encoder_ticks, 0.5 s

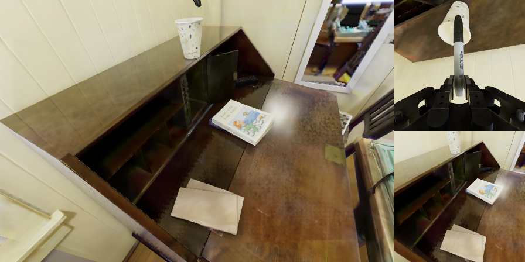R joints -188 -77 71 -131 -107 185, 729 -37 511, 65 -38 -66, 39 91 -14, 15. Camera 423 419 444, 42 -59 -69, -85 -52 -7
-88,1176,2860,558,831,4148,15

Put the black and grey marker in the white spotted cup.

-109,1242,2829,448,840,4119,0
